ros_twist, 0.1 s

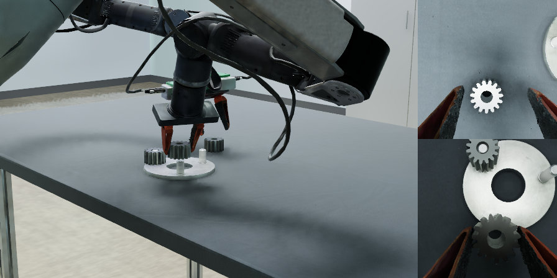R 252 -7 63, 15 39 -91, 93 -37 -1, 42. L 439 110 53, 0 -42 -91, -100 1 0, 65. Camera -485 -890 353, 66 72 -23, 74 -67 0

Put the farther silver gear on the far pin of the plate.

right_twist: {linear: {x: 0.000, y: 0.000, z: 0.000}, angular: {x: 0.00, y: 0.00, z: 0.00}}
right_gripper: {position: 0.000}
left_twist: {linear: {x: 0.000, y: 0.000, z: 0.000}, angular: {x: 0.00, y: 0.00, z: 0.00}}
left_gripper: {position: 0.065}
